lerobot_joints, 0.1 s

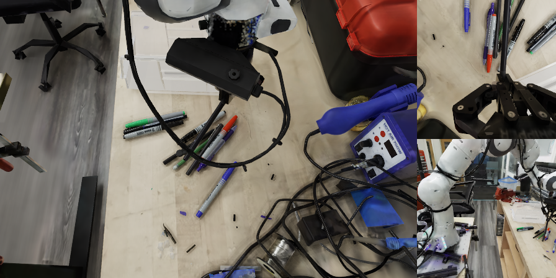R joints 9 40 1 -89 -1 130 -44, 694 128 86, 0 -1 -100, -81 58 0, 11. Camera 623 -206 546, 5 46 -89, 100 -9 1
{"j1.pos": 9.4, "j2.pos": 40.3, "j3.pos": 1.3, "j4.pos": -88.6, "j5.pos": -1.2, "j6.pos": 129.9, "j7.pos": -43.7, "grip.pos": 13}

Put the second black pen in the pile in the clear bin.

{"j1.pos": 9.3, "j2.pos": 39.3, "j3.pos": 1.4, "j4.pos": -90.0, "j5.pos": -1.0, "j6.pos": 129.9, "j7.pos": -43.9, "grip.pos": 0}
